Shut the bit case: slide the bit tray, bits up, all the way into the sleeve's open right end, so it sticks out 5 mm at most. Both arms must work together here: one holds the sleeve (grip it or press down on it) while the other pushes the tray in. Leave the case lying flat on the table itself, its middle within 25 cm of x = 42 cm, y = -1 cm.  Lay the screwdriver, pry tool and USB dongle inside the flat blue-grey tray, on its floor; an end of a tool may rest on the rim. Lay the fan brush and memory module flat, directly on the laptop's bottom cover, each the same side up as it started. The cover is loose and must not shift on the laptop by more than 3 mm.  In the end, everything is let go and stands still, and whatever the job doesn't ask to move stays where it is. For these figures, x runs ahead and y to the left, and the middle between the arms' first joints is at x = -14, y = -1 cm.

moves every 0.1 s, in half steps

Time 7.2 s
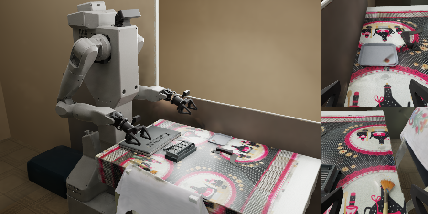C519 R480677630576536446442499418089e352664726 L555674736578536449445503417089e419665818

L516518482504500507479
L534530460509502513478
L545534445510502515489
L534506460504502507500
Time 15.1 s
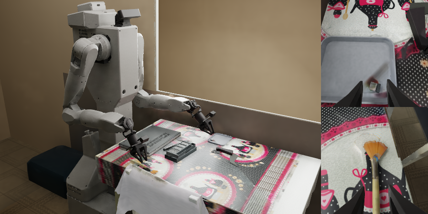C519 R478703624547575453430500429031e365670713 L582700705560568458444499417031e462674792

R499524503502496499500
R499546503500494500500
R495540503
R494526502e480496477
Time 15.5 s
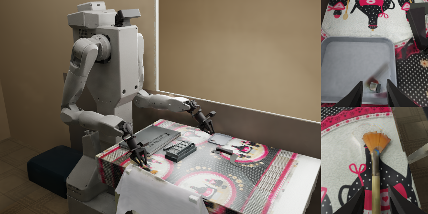C519 R477709625548575454431500428031e362670712 L582700705560568458444499417031e462674792

R500516500e483498475
R502512499500498500469
R497506495499500503469
R499500496498500501483
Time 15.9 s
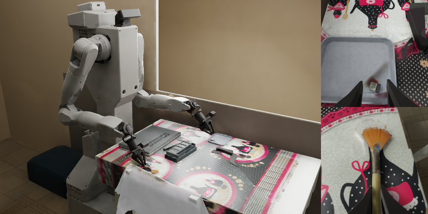C519 R478711626549575456432501427011e360669709 L582700705560568458444499417031e462674792

R501500497500500500491
R499500498500500500491
R499500498500500500491
R499462498
R500426500
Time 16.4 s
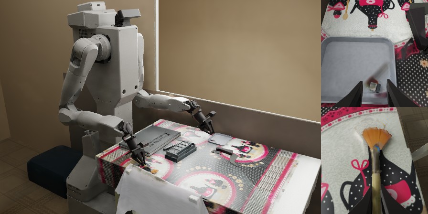C519 R477708626548576456432500427011e360669709 L582700705560568458444499417031e462674792

R502436496
R506472498e500500493
R501502504
R499504503
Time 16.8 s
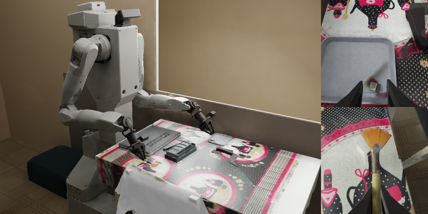C519 R478701624549574455431501427011e360669708 L582700705560568458444499417031e462674792

hold
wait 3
R501494530500488500491
R504488560499474498491
R503488561499472498491
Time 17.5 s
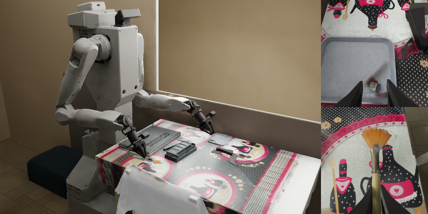C519 R479700633554575461440502420011e355667705 L582700705560568458444499417031e462674792

R497488553497474499491e435474443
R500486558497472499491e434470431
R503484551496474498491
R503484554496472498491
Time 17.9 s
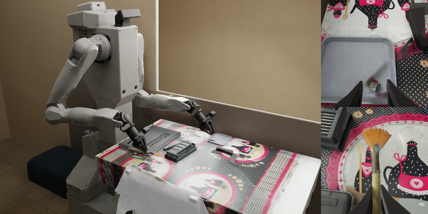C519 R479698644561574470455501410011e344662695 L582700705560568458444499417031e462674792

R503490565499470498491
R504492560500474500491e465472434
R503490554498474501491e470470424
R504490555497470499491
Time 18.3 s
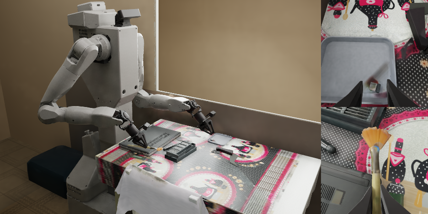C519 R479698658565574484474502404011e337657684 L582700705560568458444499417031e462674792

R508486543496474498491
R507490549497474499491
R508492562499470498491e498476429
R509490557501474497491e502478431
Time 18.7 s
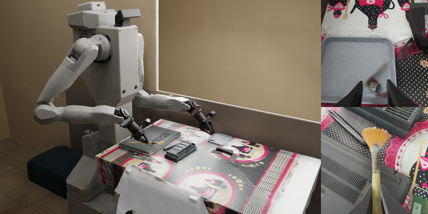C519 R480698671567574497493502400011e336653673 L582700705560568458444499417031e462674792

R506492544497474499491
R510492547494472499491
R512492553499474498491
R511494555500474500491e525490447
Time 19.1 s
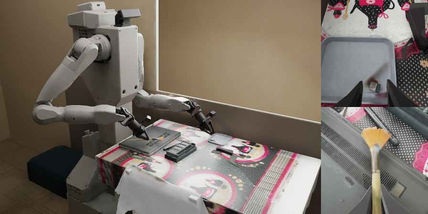C519 R481698683566575509512502401011e338650663 L582700705560568458444499417031e462674792

R510496558497472499491e532490440
R512494543497476499491
R512504533497478499491
R513518537497478499491
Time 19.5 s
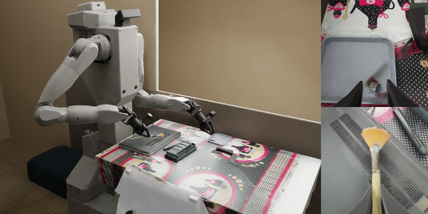C519 R482699693563575520529501404011e342649655 L582700705560568458444499417031e462674792

R508528526499486498491
R508528502
R505518494497500499519e508498490
R503506498500500500519e508498490
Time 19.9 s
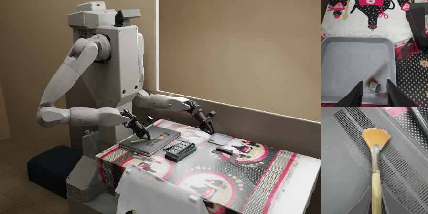C519 R482704696562575522533500406019e345650654 L582700705560568458444499417031e462674792

R504494499500500500515
R504494495
R503496498
R503496498
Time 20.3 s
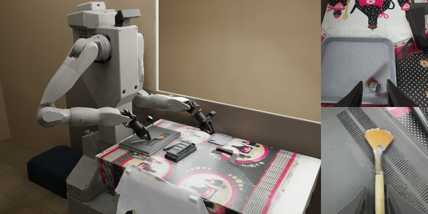C519 R482704696562575522533501406027e345650653 L582700705560568458444499417031e462674792

R503496498
R503456498
R500418500
R503434501
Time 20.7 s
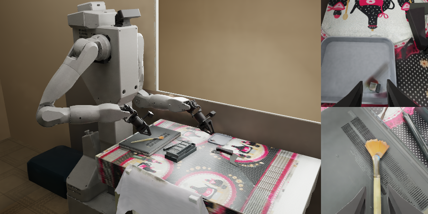C519 R484691695564574522533500405027e345649652 L582700705560568458444499417031e462674792

R499480503
R494510502
R495510503
R498502501
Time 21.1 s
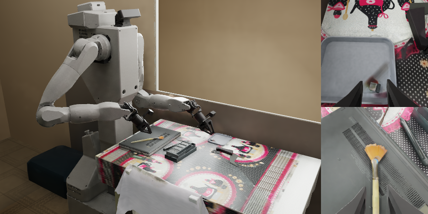C519 R483693695563575522533500406027e345649652 L582700705560568458444499417031e462674792

hold
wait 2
L501498497501502497500e501500502
L502490489498504494500e500500500
L501478477495510489500e498500501
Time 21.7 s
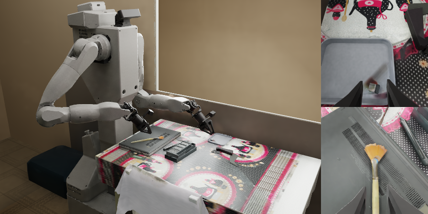C519 R483693695563575522533500405027e345649652 L582699703561567457442500418031e462674792

L501466466492514481500e497500499
L497456456490518475500e494500499
L490450446493526471500e492500498
L480444439492532467500e493500497
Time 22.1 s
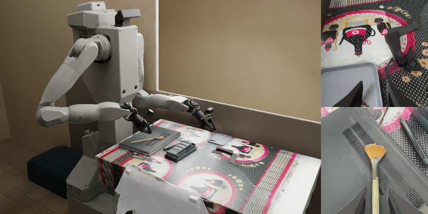C519 R483693695563575522533500405027e345649652 L582689694564552443430508429031e462674792

L468440432494538463500e492500498
L449440426497546461500e491500497
L432448425502550460500e488500496
L417460428507556461500e488500496
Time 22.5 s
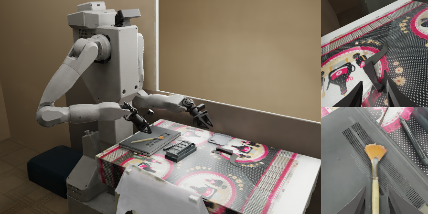C519 R483693695563575522533500405027e345649652 L571677678553534422416531456031e461674791

L402476434515562458500e488500496
L392492445522564458500e488500496
L388512460530564458500e486500497
L388532477537564458500e486500497
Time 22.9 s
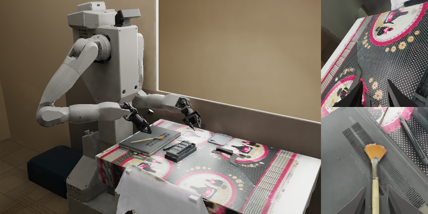C519 R483693695563575522533500405027e345649652 L549676668523539411421560506031e459674791

L394552497545564460500e486500497
L407564520551560461500e486500497
L428570539556556462500e488500496
L446570556559550462500e488500496
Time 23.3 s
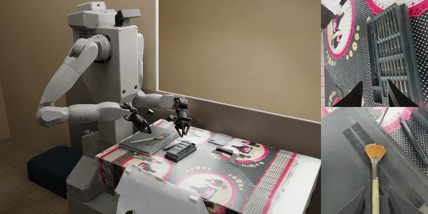C519 R483693695563575522533500405027e345649652 L530692675501573432459563566031e457674790

L467564569560544464500e488500496
L483554579560538467500e489500498
L497542582558532468500e489500498
L509528581554528468500e489500498
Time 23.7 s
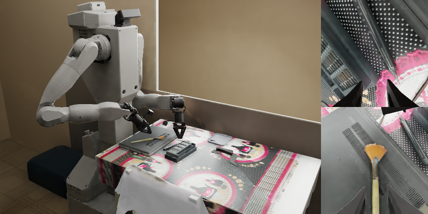C519 R483693695563575522533500405027e345649652 L530701690507593463489537592031e455674790

L514516575547522473500e489500498
L518508565540516477500e492500498
L516502552534512482500e493500497
L511498538524510486500e496500498
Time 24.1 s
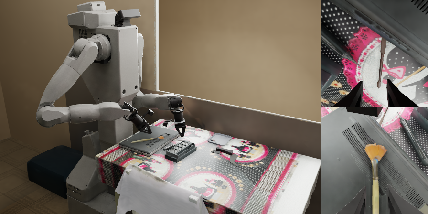C519 R483693695563575522533500405027e345649652 L534702703520597489503511599031e454674790

L506498520514506493500e496500498
L500500507506502498500e496500498
hold
hold
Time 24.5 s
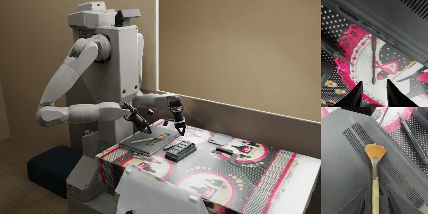C519 R483693695563575522533500405027e345649652 L534702705522597492505507600031e454674790

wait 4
L507526496501500502492
L515556490501498504492
L512558492501498504495e541498521
L509534499e543498531
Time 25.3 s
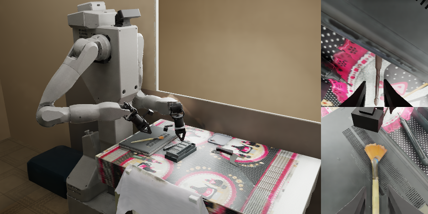C519 R483693695563575522533500405027e345649652 L533711703518598493505506600022e456674790

L513508505
L514506510
L504508502
L503508501
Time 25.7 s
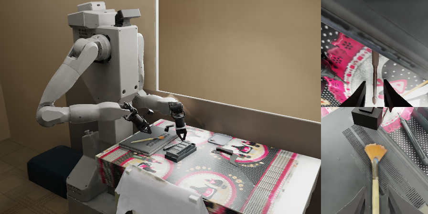C519 R483693695563575522533500405027e345649652 L535712704520598493505506600022e460674793

L503510501500500500478
L502512499500500500478
L498510497498500501491
L497510499
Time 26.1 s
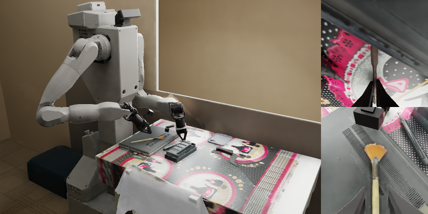C519 R483693695563575522533500405027e345649652 L536712703521598493505506600004e460674792

L499506498
L500506500
L513502491
L526496482
L520462484
L513420494e539496490
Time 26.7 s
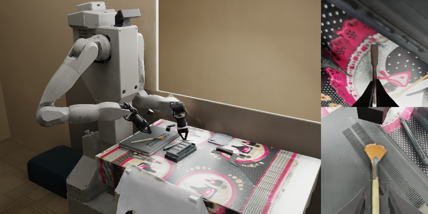C519 R483693695563575522533500405027e345649652 L537709702518598495505505600004e462674791

L510432490e537496497
L518460490497500495497
L513502505
L500514507
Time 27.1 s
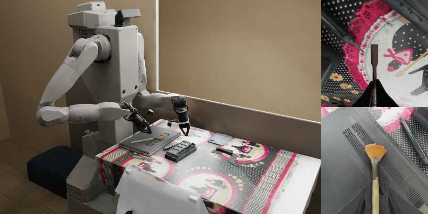C519 R483693695563575522533500405027e345649652 L540702700519598493505506600004e467673789

L500500500
L500500500
hold
hold
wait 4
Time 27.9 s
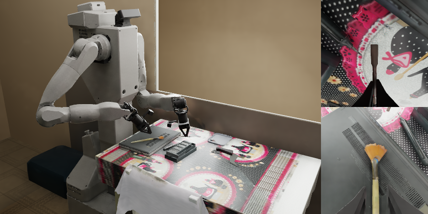C519 R483693695563575522533500405027e346648650 L539703700519598494505506600004e466673789

R490502475500486507513 L521498503497484499497
R481504450497472514513 L541496506494468499497
R478504418491468516520 L552498508496460498497
R488500400485470513514 L549496501494462499497
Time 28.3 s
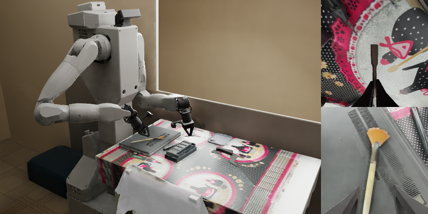C519 R478694688550581532549504413047e348640638 L547703703522597496483507598004e467673786

R483502417486468515519e536422400 L547494497494462499497
R479506427486466515513e537426412 L548494499494462499497
R480506424483462514519e538430424 L550496502496462498497
R480508410480460516514e537432429 L549498501494462499497
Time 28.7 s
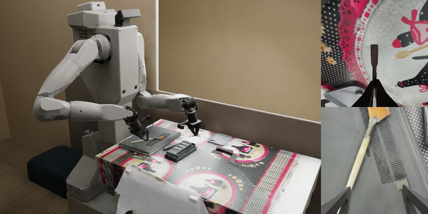C519 R473697679535587536566505425071e354630624 L557702704524597500457511589004e468672779

R482508399476460514514e535436438 L549498501497462499497
R481510397476460514508e532440447 L549498501497462499497
R479512398476458514507e529448454 L550498500497462499497
R478516404477460513500e524456464 L549498501497462499497e530488470
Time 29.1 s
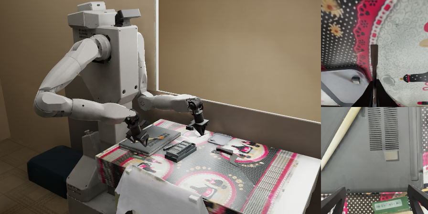C519 R468700665518593531582503443082e359621616 L567702705524597505434513574004e472670771

R485526414480466509500 L549500501497462499497e535486474
R493536430482476505500 L551498504498462497497
R500522464491488501500 L554500509499460498497
R497510495 L551502504498460501497
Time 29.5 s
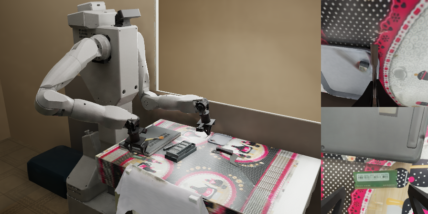C519 R466705652511597523589500455083e361618613 L577703708524597511416515552004e479668766

R502498506 L547500497498462501497
R501498504 L548498496497462499497
R501498504 L549500501497462499497e544476472
R502498503 L550502502498462501497e549474476
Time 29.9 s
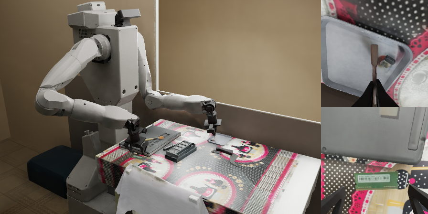C519 R466705653511597523590501455083e361618613 L586704708520597516405515526004e486663758

L551502504500462500497
L553502507500462500497
L546512503498468501497
L535522498498474501497
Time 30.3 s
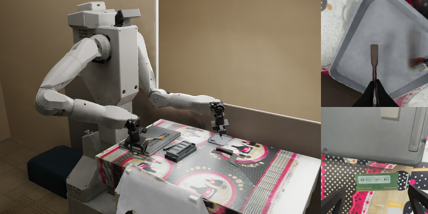C519 R467705653511597524590501456083e361618614 L597706710516597521401516501004e494658754

L514530493498488501497
L500532493
L492524496499500503514
L492512498499500503512
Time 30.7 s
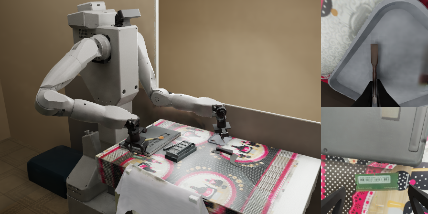C519 R466705653511597524590501456083e361618614 L598710709515597521401516498010e496656752

L497504499498500501509
L497500499
L496502498
L496502498
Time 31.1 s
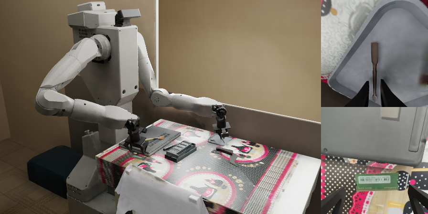C519 R466705653511597524590501456083e361618614 L598710709515597521401516498015e496656752

L497486499
L497472499
L502468499
L503474501
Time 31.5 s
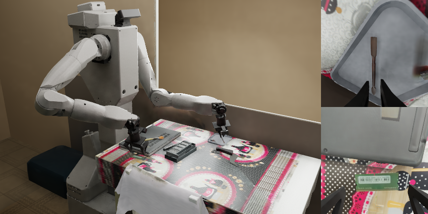C519 R467705653511597524590501456083e361618614 L597706709514597520401515497015e495657752

L503478501
L503482501
L504482502
L502482503
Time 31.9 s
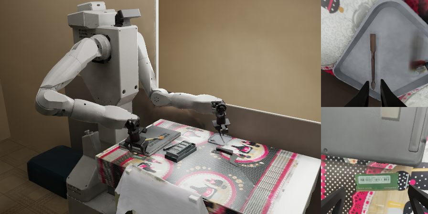C519 R467705653511597524590501456083e361618614 L597704709514597520401515497015e495657752

L504480502
L504486502
L504492502
L504494502
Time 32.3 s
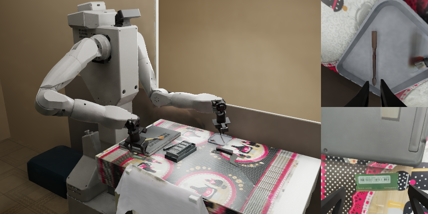C519 R467705653511597524590501456083e361618614 L597702709514597520401515497015e496657752

L502496503
L504496502
L504496502
hold
hold
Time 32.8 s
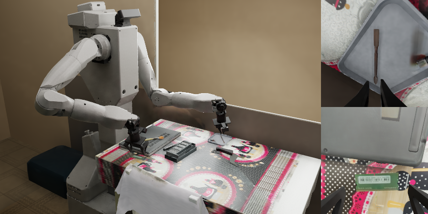C519 R467705653511597524590501456083e362618614 L597701709514597520401515497015e496656752

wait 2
R498516497501496502500
R499534496501492502500
R501538497
R501530502
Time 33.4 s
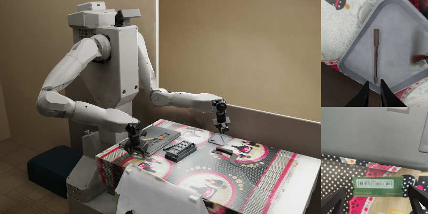C519 R466710653509596525591502459083e363620614 L597701709514597520401515497015e496656752

R502518503
R502512503
R500510500
R500510500
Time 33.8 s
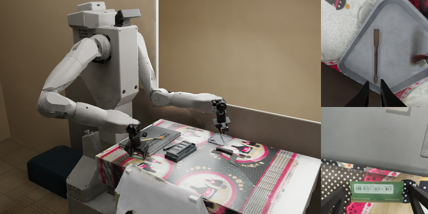C519 R467712653509596525591502459083e363621615 L597701709514597520401515497015e496656752

R500510500
R500510500
R500510500500500500495
R500508500500502500495
R500508500500502500494
